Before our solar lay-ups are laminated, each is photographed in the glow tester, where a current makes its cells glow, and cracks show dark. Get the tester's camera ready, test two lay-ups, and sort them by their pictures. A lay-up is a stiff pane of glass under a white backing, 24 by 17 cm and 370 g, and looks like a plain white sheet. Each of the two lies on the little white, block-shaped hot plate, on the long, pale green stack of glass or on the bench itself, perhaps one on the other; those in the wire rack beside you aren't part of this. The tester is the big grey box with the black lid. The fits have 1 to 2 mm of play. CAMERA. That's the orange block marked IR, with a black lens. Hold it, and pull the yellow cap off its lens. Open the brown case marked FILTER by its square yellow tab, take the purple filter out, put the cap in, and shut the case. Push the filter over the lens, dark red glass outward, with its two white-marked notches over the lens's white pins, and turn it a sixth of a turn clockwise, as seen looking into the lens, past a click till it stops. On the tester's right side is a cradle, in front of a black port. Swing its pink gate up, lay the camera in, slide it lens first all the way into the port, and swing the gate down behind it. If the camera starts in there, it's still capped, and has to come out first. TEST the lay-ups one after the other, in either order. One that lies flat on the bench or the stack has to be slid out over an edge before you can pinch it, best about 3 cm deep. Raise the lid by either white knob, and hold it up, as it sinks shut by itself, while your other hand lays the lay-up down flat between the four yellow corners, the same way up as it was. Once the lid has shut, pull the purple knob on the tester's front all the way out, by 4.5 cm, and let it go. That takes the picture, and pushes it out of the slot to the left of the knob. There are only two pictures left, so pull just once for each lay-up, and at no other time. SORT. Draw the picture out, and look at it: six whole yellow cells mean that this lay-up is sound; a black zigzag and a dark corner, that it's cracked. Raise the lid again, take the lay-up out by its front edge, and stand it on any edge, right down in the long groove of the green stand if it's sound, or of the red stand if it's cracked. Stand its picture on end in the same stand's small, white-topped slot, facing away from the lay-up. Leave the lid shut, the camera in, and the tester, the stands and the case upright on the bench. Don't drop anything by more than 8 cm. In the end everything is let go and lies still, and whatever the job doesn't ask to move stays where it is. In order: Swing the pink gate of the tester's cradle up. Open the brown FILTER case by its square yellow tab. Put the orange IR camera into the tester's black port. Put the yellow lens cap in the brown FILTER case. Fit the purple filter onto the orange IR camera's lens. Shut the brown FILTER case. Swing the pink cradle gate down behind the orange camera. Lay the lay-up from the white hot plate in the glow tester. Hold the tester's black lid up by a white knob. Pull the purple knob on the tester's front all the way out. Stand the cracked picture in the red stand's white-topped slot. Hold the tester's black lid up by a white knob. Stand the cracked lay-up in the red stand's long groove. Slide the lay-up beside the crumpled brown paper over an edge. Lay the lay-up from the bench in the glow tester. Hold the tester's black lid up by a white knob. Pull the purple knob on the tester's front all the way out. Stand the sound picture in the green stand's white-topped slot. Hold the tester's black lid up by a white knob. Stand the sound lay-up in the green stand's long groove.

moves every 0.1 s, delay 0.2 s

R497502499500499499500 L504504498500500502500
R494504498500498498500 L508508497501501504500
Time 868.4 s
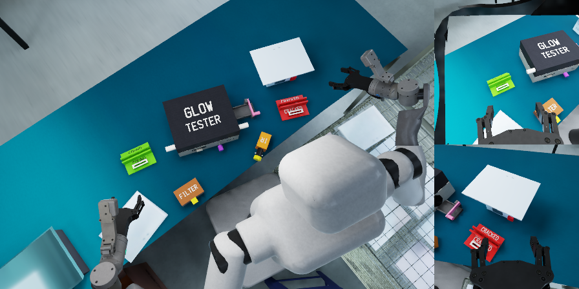C573 R619754393440557556567499574073e658736279 L434727275494559581600500507072e497717176

R492505498500497497500 L511511496501502505500e523491492
R492506498500497497500e510492500 L511512496501501505500e523487490
R492506498501497497500e511491499 L511514495499501504500
R492507496500496496500 L512512496500501504500
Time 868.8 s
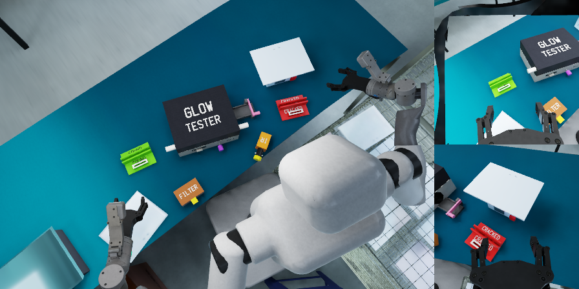C573 R617755392440559554566498575072e658735279 L436729274492557582600505506072e502716175

R492506496500496497500 L511511496501501504500
R494504498500498498500 L508508497e516490495
R494505498500498498493 L508508498500501503492e514487494
R493505498500497497493 L510511496500502505492
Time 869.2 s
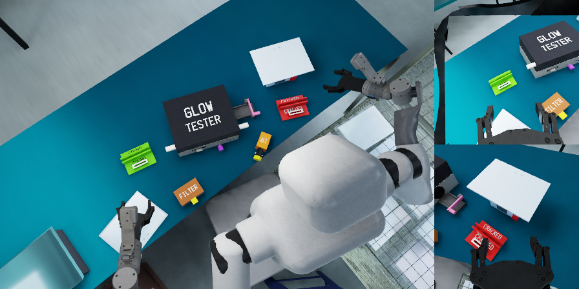C573 R613757391440561552562495578072e661733279 L440734272489556582599512505072e512715174

R492505498500497497495 L512512496501502504494
R492504498501497497500 L511512496501501504500
R492504498501497497500 L511511497501501504500
R492505498500497497500 L511511497501501504500e520491500
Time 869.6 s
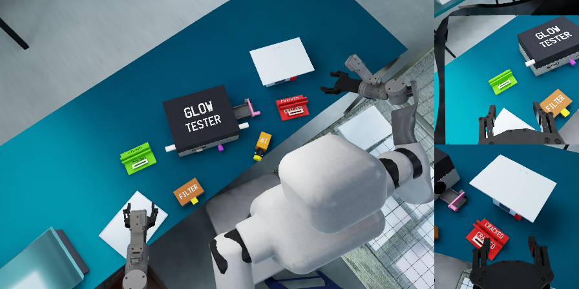C573 R611759391440563550559493580066e662732280 L443737270487554583598518503065e519712173

R492505498500497497500 L511511497501501504500e520490500
R494503499 L510509497500501503500
R494503499501498498500 L509508497500501503500
R493504499501497498500e505495503 L509509497501501504500
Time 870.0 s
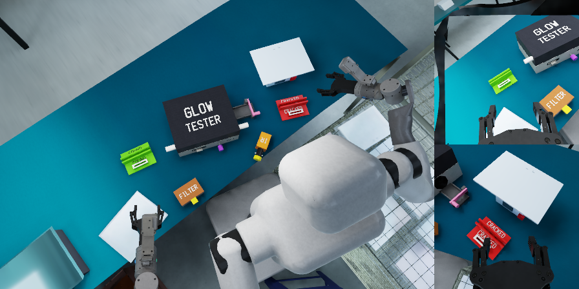C573 R608762389441565547556490583066e663732281 L447742269485552584597525502064e528709173

R491504498500497498500e506495504 L510510497501501504500
R492506497500497497500 L511511497501501504500
R492506497500497497500 L511510497501501504500e517490503
R492505498500497497500 L511510497501501504500e515488501
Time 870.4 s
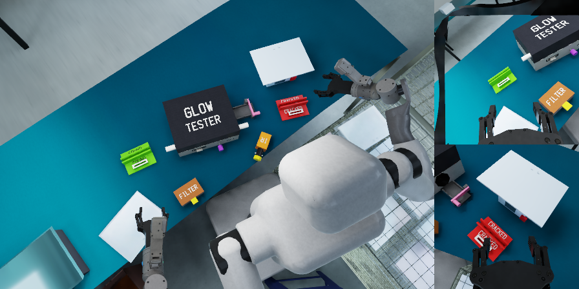C573 R605763389441566546552488584066e664730282 L451746267483551584595531501064e535709175

R492504499501497497500 L512512496501501504500
R494503499501498498500 L509509497501501503500
R494503499500498498493 L507509496501501503491
R493504499500497497493 L508510496501501504491e509488500
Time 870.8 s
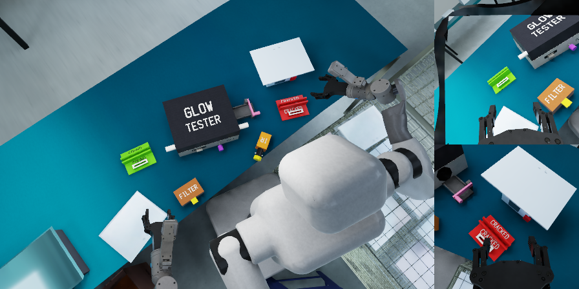C573 R602765388442569544549486586066e664730283 L454749266481549585593537500064e540706176

R492504499501497497495 L510511496501500504494e509485499
R491504498501497497500 L512512495500501503500
R491504498500497498500 L511512495501501504500
R492504499500497498500 L510512495501501504500
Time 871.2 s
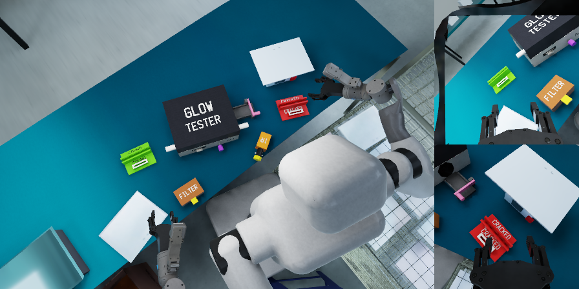C573 R599767387443571542545484588060e665729285 L458753265479546586590543499056e545703177

R493505499501497497500 L509511496501500504500e505488499
R495504499501498498500 L506507498501500503500e499485494
R493503498500498498500 L510510497500501502500
R492504499500497497500 L510511497501501504500
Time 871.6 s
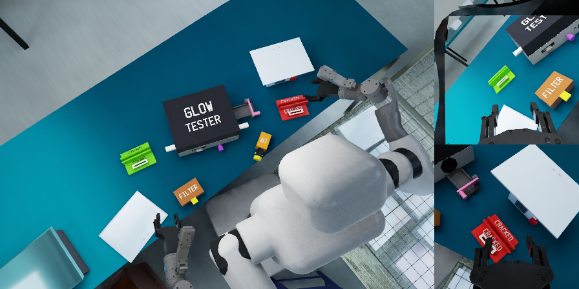C573 R597769386444572540541482589060e665729287 L461757263477544587587550498056e548701179

R490505499501496497500 L509512497502501505500e503495500
R491505499501497497500 L509511497502501505500e499492497
R491506498500497497500 L512513496500502504500
R491505498500497497500 L510513497501501504500
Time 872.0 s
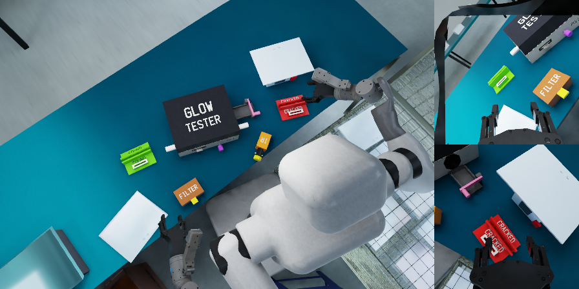C573 R593771385445574538537481591060e666728289 L464761262475541588583556498056e550699179

R493504499501497497500 L506509498501500504500e498495497
R493504499501497497493 L507509499501501504493e496495496
R490505498500496497493 L510511499501502505493
R489506498500496496500 L509513499502501506495
